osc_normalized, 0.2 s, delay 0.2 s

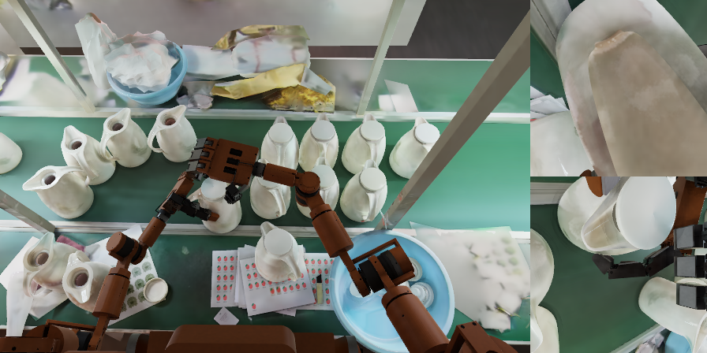R 545 111 224, 1 -9 -100, -92 -38 2, 89, tips -130 -41 141, -192 -140 128, -171 -171 123, -145 -197 111. L 519 141 125, -49 -76 -42, 76 -13 -63, 89, tips -127 31 147, -188 154 115, -162 182 115, -131 203 105. Camera 27 -47 1271, 47 2 -88, 1 -100 -2

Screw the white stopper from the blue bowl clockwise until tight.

[0.008, 0.001, -0.014, -0.004, 0.002, 0.013, -0.37, 0.000, 0.000, 0.000, 0.064, 0.046, 0.013, 0.068, 0.050, 0.024, 0.064, 0.052, 0.023, 0.013, 0.005, 0.000, 0.009, -0.006, 0.004, -0.44, 0.000, 0.000, 0.000, 0.000, 0.000, 0.000, 0.000, 0.000, 0.000, 0.000, 0.000, 0.000]
